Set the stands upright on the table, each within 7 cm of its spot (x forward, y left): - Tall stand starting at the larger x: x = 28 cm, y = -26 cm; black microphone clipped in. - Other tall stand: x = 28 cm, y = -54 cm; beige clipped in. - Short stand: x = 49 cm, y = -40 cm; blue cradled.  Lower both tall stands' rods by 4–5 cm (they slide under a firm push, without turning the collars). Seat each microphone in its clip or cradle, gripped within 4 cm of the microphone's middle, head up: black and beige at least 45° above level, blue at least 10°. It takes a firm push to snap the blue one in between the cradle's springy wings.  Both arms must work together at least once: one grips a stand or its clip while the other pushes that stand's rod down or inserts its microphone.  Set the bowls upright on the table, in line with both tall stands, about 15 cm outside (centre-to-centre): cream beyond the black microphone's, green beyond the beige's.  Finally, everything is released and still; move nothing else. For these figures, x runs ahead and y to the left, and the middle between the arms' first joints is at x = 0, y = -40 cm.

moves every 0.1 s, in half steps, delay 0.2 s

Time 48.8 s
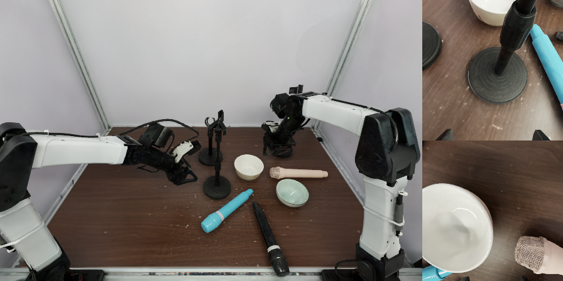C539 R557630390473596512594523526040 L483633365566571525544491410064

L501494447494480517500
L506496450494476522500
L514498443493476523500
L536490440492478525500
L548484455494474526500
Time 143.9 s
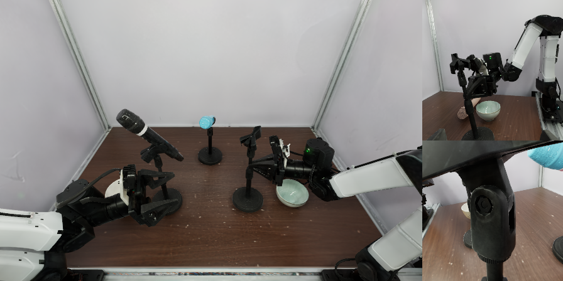C539 R533616361402507520521511597010 L481597324594477525527506404076

R512482497522508509490 L574482558492464507500
R508484497524504509490 L580494556489466513500
R504486497524500509490 L574500553489468514500
R503492499522500509490 L575504556488470516500
R504500497518498509490 L576508554488470516500
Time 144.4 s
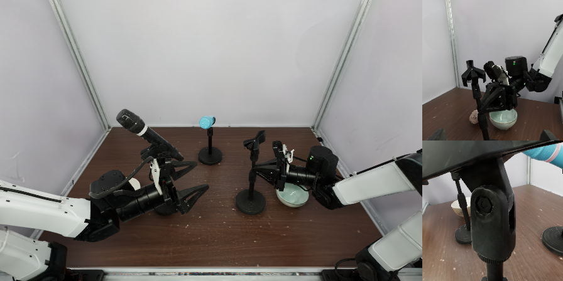C539 R535619361404507526527509596010 L497594333589482541542504410076

R503502495514498507490 L562508546489474514500
R501508485513494506490 L562512541489476514500
R498516477507490503490 L562512541489476514500
R500514478505490503490 L569506542488476512500
R499512479502490501490 L566508538488476512500
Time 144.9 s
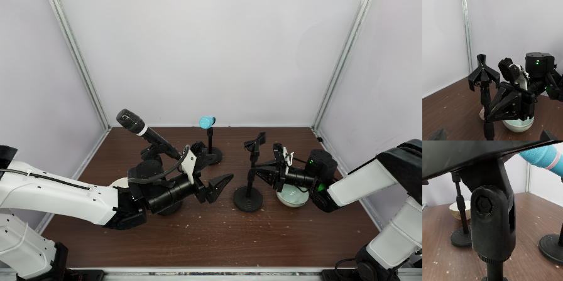C539 R535620362403502526526503596010 L511595341584494554554503416076

R502512481500492500490 L553510532486478511500
R502512481500494500490 L546510529489480510500
R502512481500494500490 L529508518490486506500
R502510483498494499490 L514506511494490504500
R501510485498494499540 L505502504496494500500
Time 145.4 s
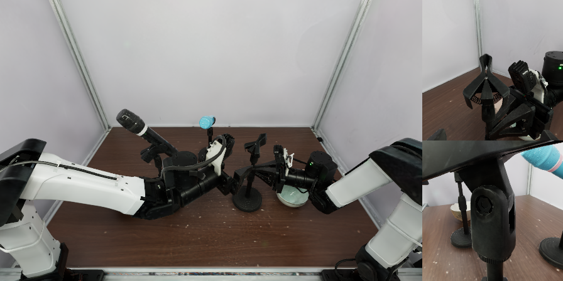C539 R535621361403501525525501597010 L522597347578503563563503422076

R499510488496494498540 L504496502
R500510491496496498540 L504490500
R501512498494498499517 L504490500
R502512501494502499513 L507490499
R503510504494502499506 L504492500
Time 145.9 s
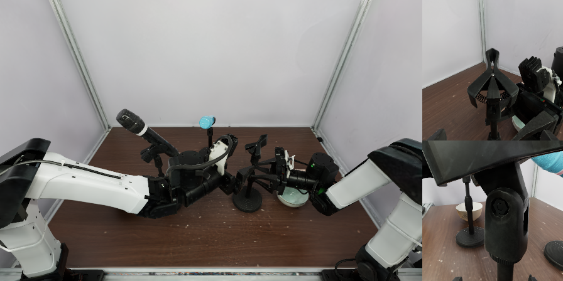C539 R534621359402500521521500598058 L522598348576505565565503424076

R503504504 L503496499
R502500505
R502500505
R500500504
R500500504
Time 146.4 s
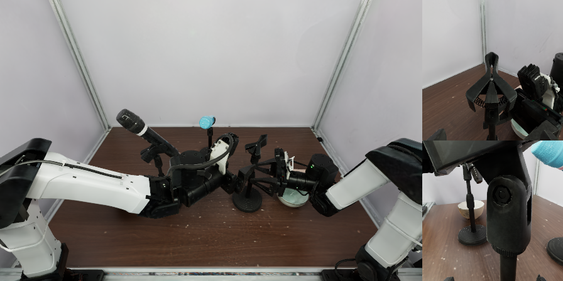C539 R534622358402501521521501598064 L523597347576504565565501424076

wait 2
R526500497
R552500489
R573502482500500496500
R574498471503494493500
R555500473504490487500
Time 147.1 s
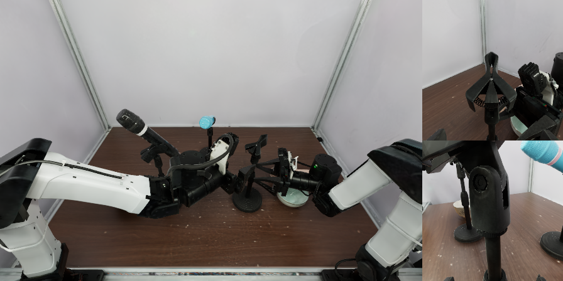C539 R542623360404502526526504596064 L523597347576504565565501424076

R540512477502486481500
R527530484497486474500
R523536493496488471500
R522534506497488470500
R522534509498490468500
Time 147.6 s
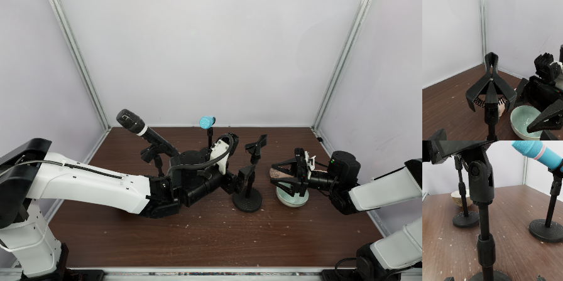C539 R552623359404511526526501596064 L523597347576504565565501424076

R522536509494490466500
R523536507493490463500
R526534510492490456500
R530536517492490452500
R535542519488490446500
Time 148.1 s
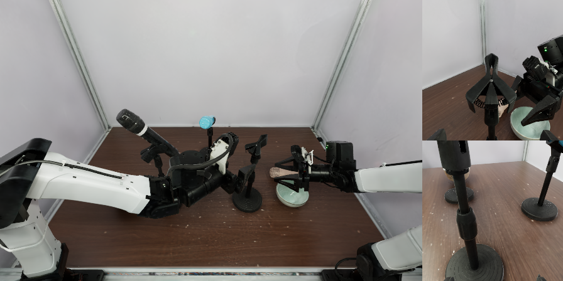C539 R557626365408530524524497597064 L523597347576504565565501424076

R538550514483488443500
R541548511482488440500
R544540510482486440500
R546536511482486440500
R548532510482486440500
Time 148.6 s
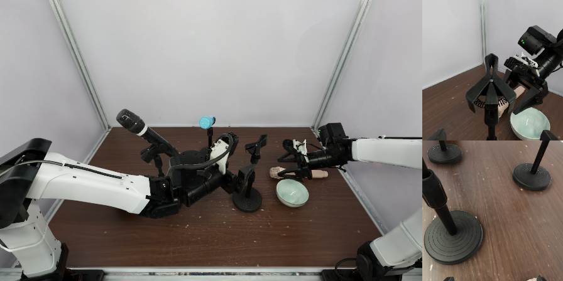C539 R563629373422559520520494598064 L523597347576504565565501424076

R548530510480484439500
R547528509480484439500
R547526509481482442500
R544524506481482442500
R539522501480480444500
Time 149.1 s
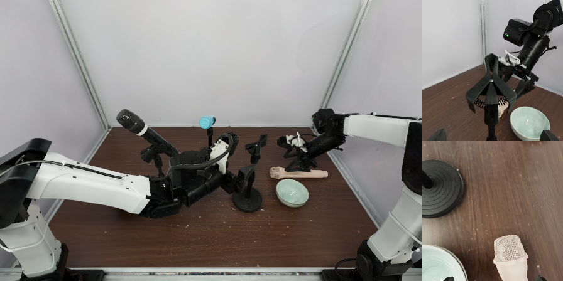C539 R573632382447584512515495599064 L523597347576504565565501424076

R537520502480482448500
R526516492485484462500
R523514489485486466500
R519512489485486471500
R512506497488486474500
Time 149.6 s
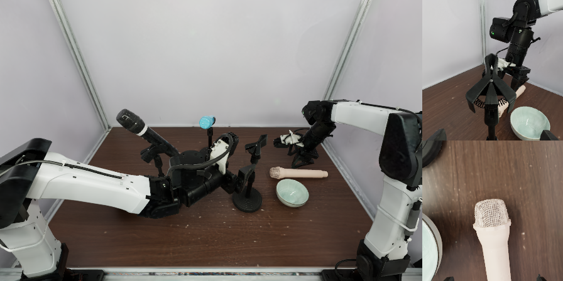C539 R579635386471596504508498600064 L523597347576504565565501424076

R510506498489486477500
R508506493488486479500
R508504493490488480500
R506504496490488480500
R507506495490488480500
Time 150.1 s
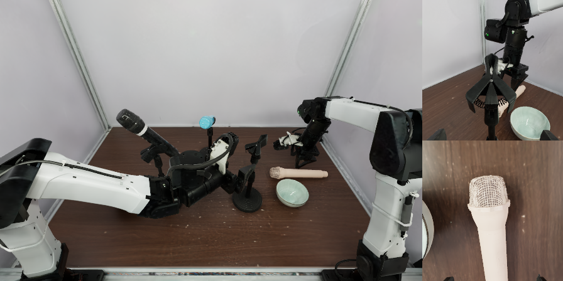C539 R583636389485599500505501600064 L523597347576504565565501424076

R501504494490488484500
R497504488491488491500
R494502486491490496500
R492500485492490498500
R491500487492490498500
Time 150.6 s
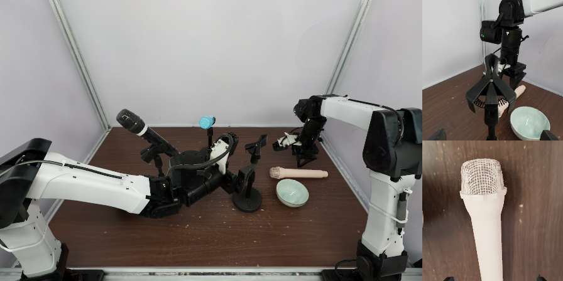C539 R584636390493600498504502600064 L523597347576504565565501424076

R490500489494490499500
R489500490494492499500
R491500491496494500500
R496500494
hold
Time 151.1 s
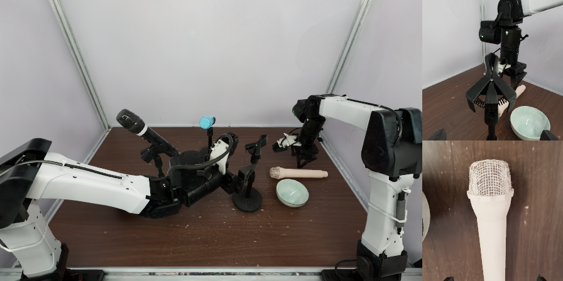C539 R584636389494600496500504600064 L523597347576504565565501424076

hold
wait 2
R496524503
R492546503503502499500
R489570504 L516498517499500502500
R488586503 L531498533498498504500
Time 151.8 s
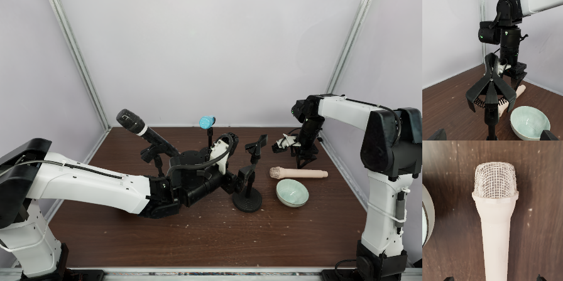C539 R583637388494600494499506600064 L523597347576504565565501424076

R489582510 L543496545
R492576516507504499500 L548488548
R494562517507504499500 L537484547
R495554515507504499500 L531486542
R497538512506504501492 L520486527500500500490
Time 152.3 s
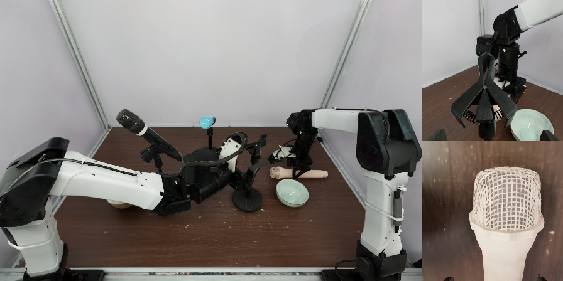C539 R582651387495600493498507600064 L530599352575505566566502425076

R497526507504504500492 L511486519500500500490
R497516505504504500494 L505484513500500500493
R498512504 L504484511
R499512502 L505482509
R498512499 L505482509
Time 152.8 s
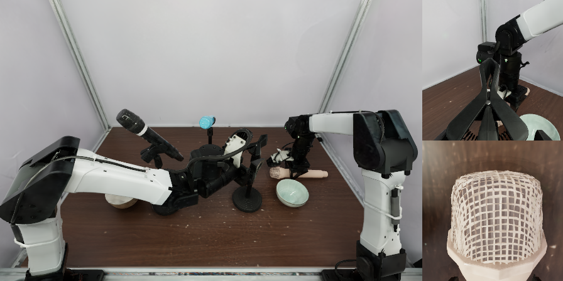C539 R581654389494600495497505600057 L532599355575506566566502425067

R499510497 L505484509
R500506500 L504490506
R499502502501502498460 L500498504500500500490
R501500503501502498460 L499504502499500502490
R502500501500500500460 L499506502499500502493
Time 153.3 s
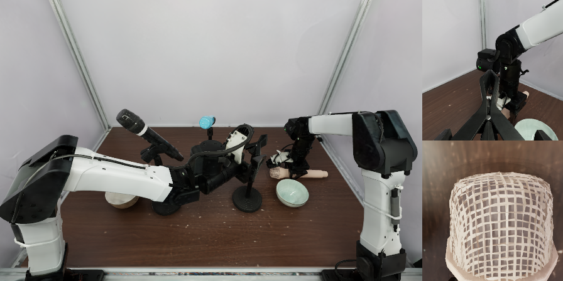C539 R581656388494600495499505600043 L533597356575505566566501425064

R500500500500500500467 L502506496
R500500500500500500467 L502504496
R500500500500500500467 L502504496
L498504495499500502484
L496504494499500502484
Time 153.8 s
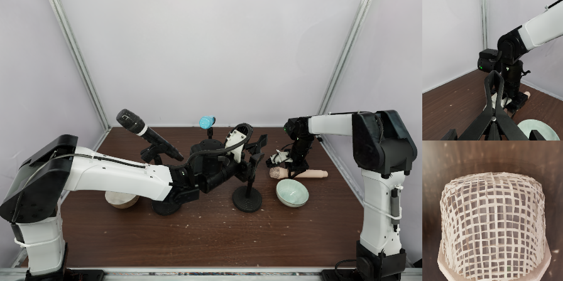C539 R581656388495600496500504600034 L532597356575505566566501425059

L495504493499500502472
L490502493500500500482
L489502495500500500460
L489502495500500500469
L489502495500500500472
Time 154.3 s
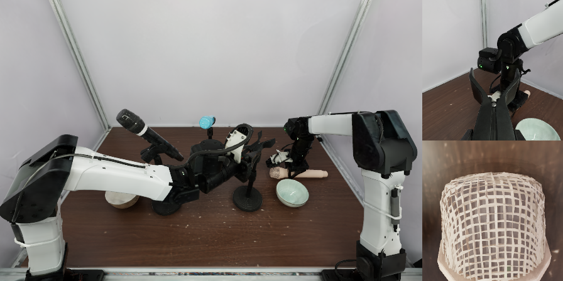C539 R581656388495600496500504600034 L532597356575506566566502425029

L489502495500500500472
L489502495500500500472
R501482498 L489502495
R501466498 L491500496
R500456500 L491500496
R501454503 L495500497
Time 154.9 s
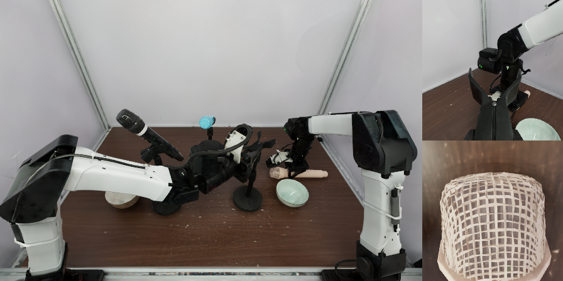C539 R581656388495600495500505600034 L532597356575505566566501425029

R500448504 L495500497
R500448504
R501448503
R501446503
R500444504
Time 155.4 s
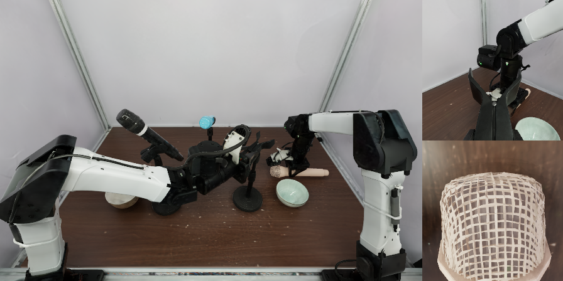C539 R581653388495600494500506600034 L531597356575505566566501425029

R501444503
R500442504
R500448504
R501452503506500501490
R501456503506500501490
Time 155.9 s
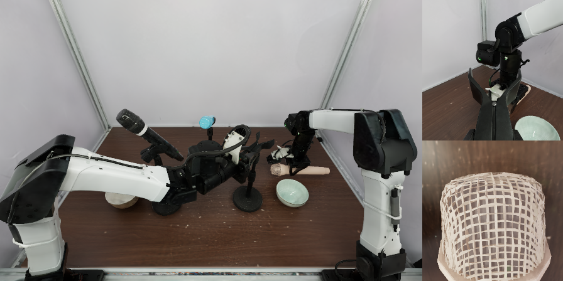C539 R581650388495600493500507600034 L531597356575506566566501425029

R500456504506500501490
R499456506508500502490
R499456506508500502490
R499462506508500502490
R501472503
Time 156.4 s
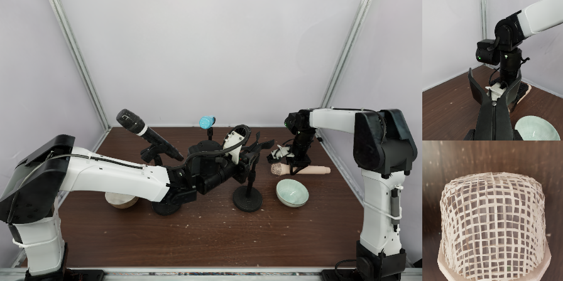C539 R581648388495600493500507600034 L531597356575506566566501425029

R501486503
R501502498
R501508498
R500508500
R502508501
